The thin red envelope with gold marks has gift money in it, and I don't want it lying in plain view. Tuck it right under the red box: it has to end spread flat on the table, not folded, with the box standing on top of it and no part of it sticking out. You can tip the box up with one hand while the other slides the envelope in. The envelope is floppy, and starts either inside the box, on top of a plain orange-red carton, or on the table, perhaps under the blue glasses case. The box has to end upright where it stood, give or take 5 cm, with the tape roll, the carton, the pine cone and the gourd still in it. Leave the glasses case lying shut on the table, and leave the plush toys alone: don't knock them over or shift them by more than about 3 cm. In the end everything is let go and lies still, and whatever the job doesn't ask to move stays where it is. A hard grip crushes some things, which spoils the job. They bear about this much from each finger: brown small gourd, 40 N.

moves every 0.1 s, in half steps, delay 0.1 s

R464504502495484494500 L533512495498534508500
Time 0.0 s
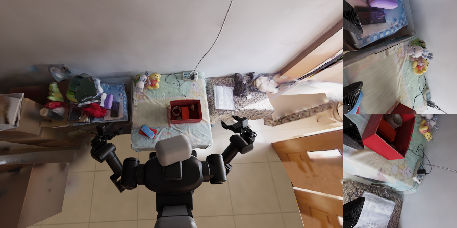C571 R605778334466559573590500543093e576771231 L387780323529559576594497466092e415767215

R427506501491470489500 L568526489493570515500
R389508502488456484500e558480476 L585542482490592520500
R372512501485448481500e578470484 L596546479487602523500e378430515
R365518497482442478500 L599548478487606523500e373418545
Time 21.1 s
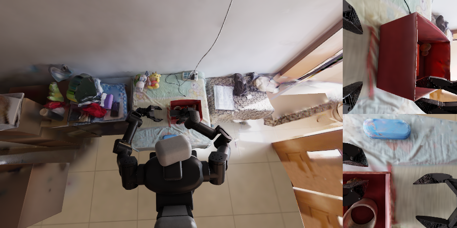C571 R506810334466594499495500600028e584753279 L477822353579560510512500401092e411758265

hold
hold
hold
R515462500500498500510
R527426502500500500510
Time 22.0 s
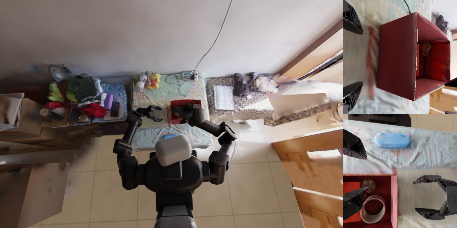C571 R514789334466594497495501600063e591744283 L477822353579560510512500401092e411758265

R513462504500500500524e524458518
R508482507502500499512
hold
hold
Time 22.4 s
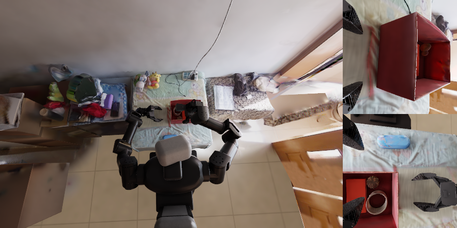C571 R516782335466594498495500600092e595738286 L477822353579560510512500401092e411758265

hold
hold
hold
hold
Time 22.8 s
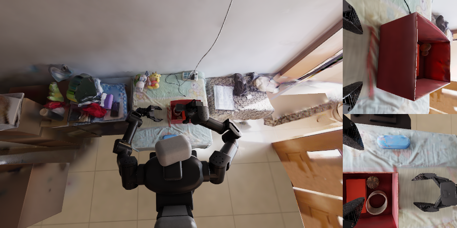C571 R516782335466594498495500600092e595738286 L477822353579560510512500401092e411758265

hold
hold
hold
hold
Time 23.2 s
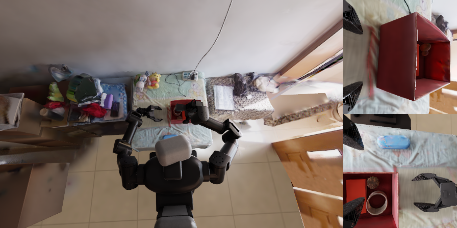C571 R516782335466594498495500600092e595738286 L477822353579560510512500401092e411758265

hold
hold
hold
hold
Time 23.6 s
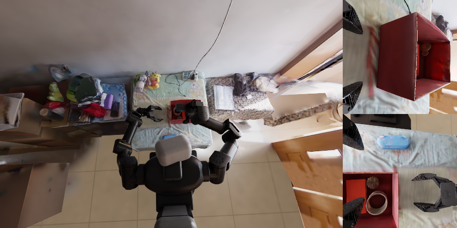C571 R516782335466594498495500600092e595738286 L477822353579560510512500401092e411758265

done
